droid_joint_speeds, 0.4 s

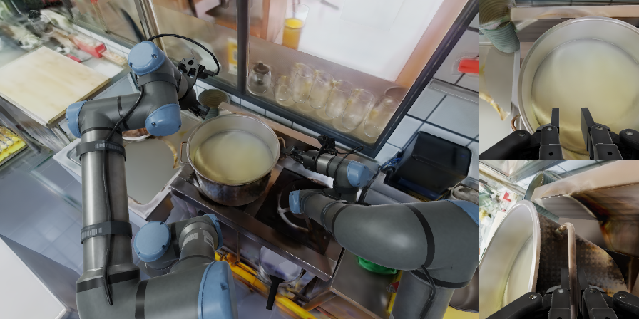R joints -54 -120 -113 21 124 41, 544 116 196, 23 87 -44, 37 -50 -79, 9. L joints -45 -54 -111 -85 71 41, 369 371 414, 45 0 -89, 0 -100 0, 22. Camera -88 -62 1006, 50 31 -81, 53 -85 0

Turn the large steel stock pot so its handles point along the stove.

[0.08, 0.11, -0.24, 0.22, -0.22, 0.22, 1.00, 0.00, 0.00, 0.00, 0.00, 0.00, 0.00, 0.75]
